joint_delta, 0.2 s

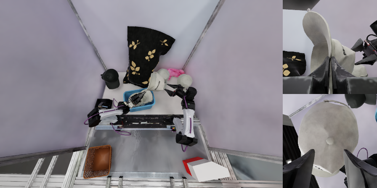R joints -13 42 51 -23 -52 108, 232 -196 366, 75 65 -15, -41 27 -87, 50. L joints -63 62 29 78 6 26, 147 13 419, 22 -67 70, -69 -62 -37, 3. Camera -166 17 955, 49 3 -87, 1 -100 -3

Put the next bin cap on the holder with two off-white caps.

R502499494507502503501 L501491499495500499497
